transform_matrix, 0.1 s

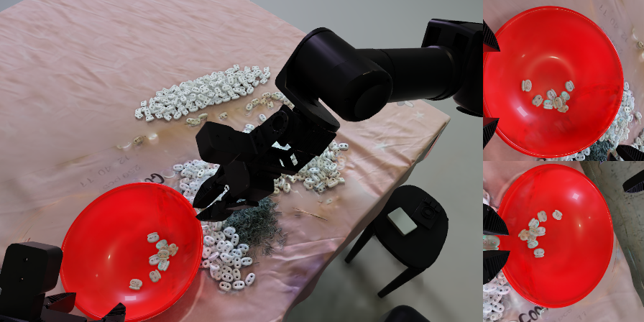R 504 130 128, 34 57 -75, 86 -51 0, 17. L 504 352 134, 26 -43 -87, -85 -52 1, 70. Camera 265 279 722, 37 -38 -85, -73 -69 -1
right matrix: 0.383 0.858 0.343 0.504 0.645 -0.514 0.566 0.130 0.662 0.004 -0.750 0.128; gripper: 0.017
left matrix: 0.456 -0.852 0.256 0.504 -0.737 -0.523 -0.428 0.352 0.499 0.006 -0.867 0.134; gripper: 0.070

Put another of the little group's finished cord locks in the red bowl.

right matrix: 0.395 0.855 0.337 0.509 0.652 -0.519 0.553 0.160 0.647 0.001 -0.762 0.117; gripper: 0.011
left matrix: 0.457 -0.852 0.257 0.504 -0.737 -0.524 -0.428 0.352 0.499 0.006 -0.867 0.135
